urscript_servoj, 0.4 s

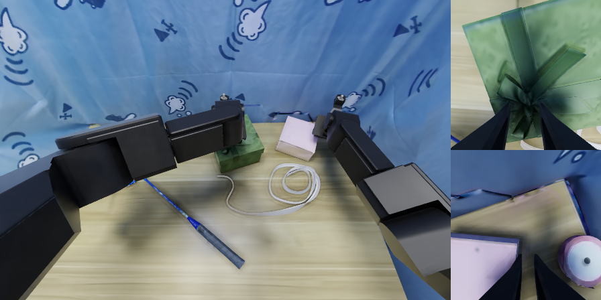R joints -26 19 22 -62 -29 -29 52, 649 -322 62, 46 -17 -87, -33 -94 1, 14. L joints 49 -8 -79 76 64 69 -64, 577 23 115, 18 2 -98, 7 -100 -1, 35. Torso joints 17. Base. Camera 218 23 636, 53 1 -85, 0 -100 -1
servoj([-0.4545, 0.3300, 0.3885, -1.0906, -0.5139, -0.5055, 0.9128]) # right
rq_move(220) # right
servoj([0.8558, -0.1425, -1.3733, 1.3192, 1.1201, 1.1987, -1.1107]) # left
rq_move(167) # left
set_torso([0.017])
set_base([0.000, 0.000, 0.0000])

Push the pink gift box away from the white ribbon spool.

servoj([-0.4945, 0.3121, 0.4489, -1.0512, -0.5187, -0.3949, 0.9065]) # right
rq_move(216) # right
servoj([0.8534, -0.1405, -1.3717, 1.3173, 1.1200, 1.1986, -1.1106]) # left
rq_move(163) # left
set_base([0.000, 0.000, 0.0001])
